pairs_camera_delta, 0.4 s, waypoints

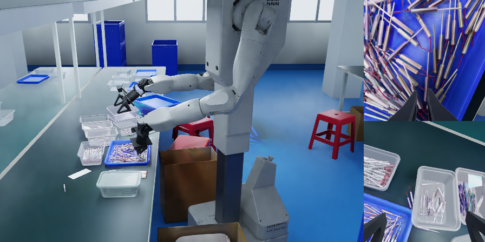R -378 -76 2084, -78 63 4, -35 -48 80, 89. L -232 171 1921, -21 72 66, 88 -15 45, 12. Base. Camera 872, 0 -94 -34

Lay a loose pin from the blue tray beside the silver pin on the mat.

L: position x=+0 y=+8 z=+8 rotation rx=+0.0 ry=+2.4 rz=-0.5 grip=-1 | base forward=+0 left=+0 turn_left=+0.0
